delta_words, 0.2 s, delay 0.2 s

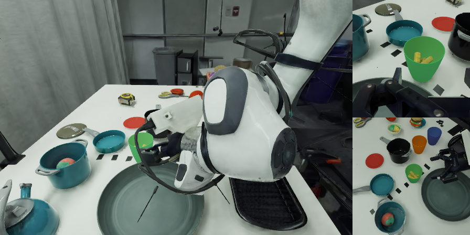R -60 322 412, -59 47 66, 74 0 67, 87. Camera 420, 0 49 87, 100 1 0

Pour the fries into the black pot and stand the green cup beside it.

R left 16 down 12 away 13 tipaway 0
